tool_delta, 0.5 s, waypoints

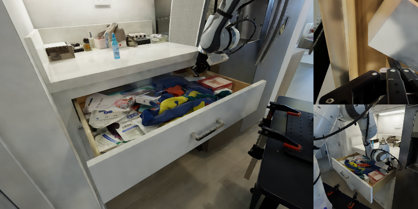R 227 342 885, -16 96 25, -83 1 -56, 0. Camera 194, -3 51 86, 100 5 0

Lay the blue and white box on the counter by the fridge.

R507506454499505501500
